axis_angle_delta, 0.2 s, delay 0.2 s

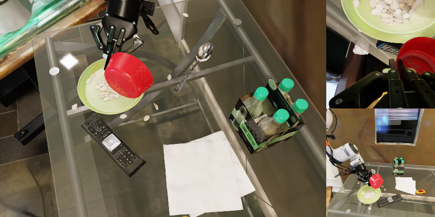R 429 52 112, 25 -71 -66, 87 46 -16, 6. Camera 778 -156 631, -30 36 -89, 74 67 2

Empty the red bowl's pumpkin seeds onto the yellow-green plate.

position: 2.7 1.2 0.7; rotation: 0.95 0.33 0.03 22.7; gripper: 0.0
